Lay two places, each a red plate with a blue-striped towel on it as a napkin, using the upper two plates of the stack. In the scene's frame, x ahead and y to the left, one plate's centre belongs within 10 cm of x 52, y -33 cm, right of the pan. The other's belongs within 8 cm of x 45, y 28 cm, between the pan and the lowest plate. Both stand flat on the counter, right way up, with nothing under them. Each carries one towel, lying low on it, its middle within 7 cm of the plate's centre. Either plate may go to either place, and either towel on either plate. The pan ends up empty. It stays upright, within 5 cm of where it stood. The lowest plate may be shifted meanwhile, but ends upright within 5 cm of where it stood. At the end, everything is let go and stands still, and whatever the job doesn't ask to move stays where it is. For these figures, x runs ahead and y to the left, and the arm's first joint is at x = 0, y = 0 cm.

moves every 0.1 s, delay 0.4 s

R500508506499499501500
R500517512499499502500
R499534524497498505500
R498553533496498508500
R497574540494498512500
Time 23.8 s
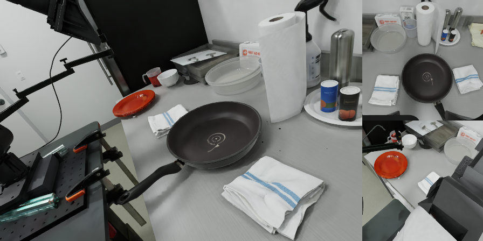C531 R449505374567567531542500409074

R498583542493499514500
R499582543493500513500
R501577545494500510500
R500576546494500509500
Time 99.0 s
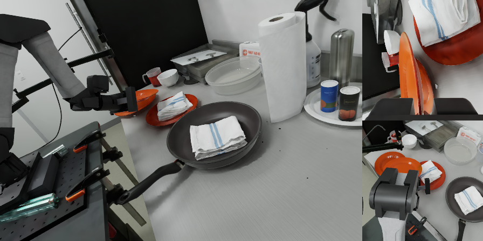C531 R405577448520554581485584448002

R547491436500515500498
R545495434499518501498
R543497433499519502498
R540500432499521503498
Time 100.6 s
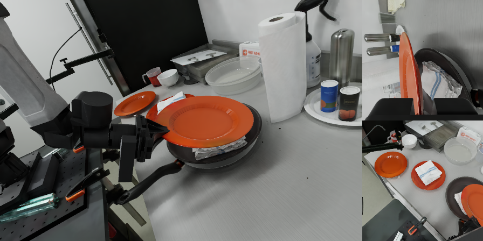C531 R472569356583553520449585487002

R533534448502502502498
R527536461502497504498
R520538471502495505498
R509541485503495507498
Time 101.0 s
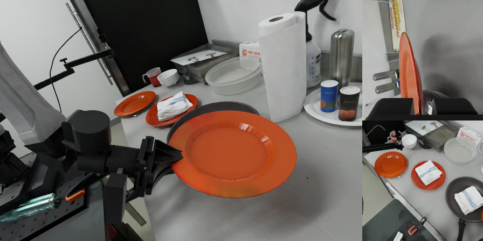C531 R483571330587550499450587498002

R503546494503495509499
R495547502504496510498
R492546505504497510498
R490533505503498508498
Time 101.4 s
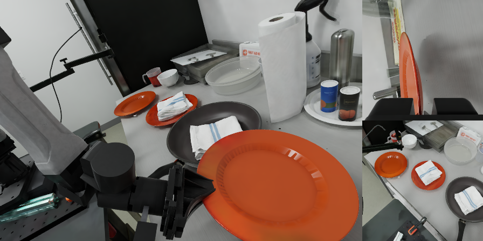C531 R494577315588548496452588500002

R492521504502498506498
R494518503502498506514
R496520502502498507507
R496526502502499509513
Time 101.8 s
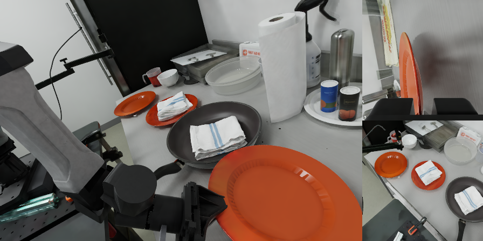C531 R497588312585552499448585499002

R490536504503499512500
R485543505503500515513
R482547507504500517505
R481549507504500518512
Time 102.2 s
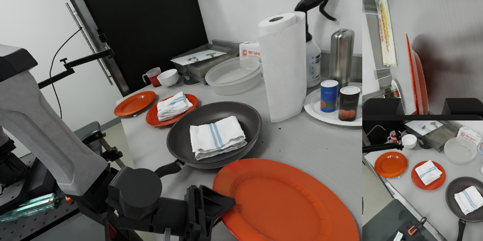C531 R497590312585553500447585498016

R481548506503500518506
R481542506502501517500
R480536506502501515500
R480533507502500513500
